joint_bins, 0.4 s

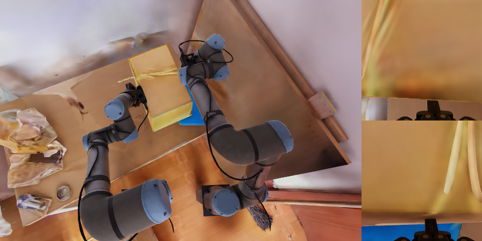R joints -75 -116 -81 -67 118 -96, 664 -56 279, -2 50 -86, 93 34 17, 1. L joints -70 -88 -128 -18 70 89, 576 188 285, 63 -17 -76, -77 -28 -57, 0. Camera 78 -7 1274, 31 -3 -95, -5 -100 2

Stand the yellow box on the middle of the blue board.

115 126 131 119 129 113 1 105 122 132 137 142 109 0
